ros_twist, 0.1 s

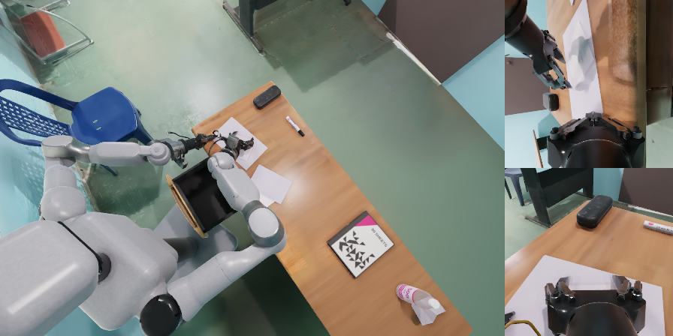R 651 40 13, 72 19 -67, 25 -97 0, 78. L 563 149 7, 82 -30 -49, -46 17 -87, 0. Camera 307 -264 1138, 20 15 -97, 61 -80 0

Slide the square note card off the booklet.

right_twist: {linear: {x: 0.004, y: 0.001, z: 0.003}, angular: {x: 0.00, y: 0.00, z: 0.00}}
right_gripper: {position: 0.077}
left_twist: {linear: {x: 0.002, y: -0.002, z: 0.009}, angular: {x: 0.00, y: 0.00, z: 0.00}}
left_gripper: {position: 0.000}
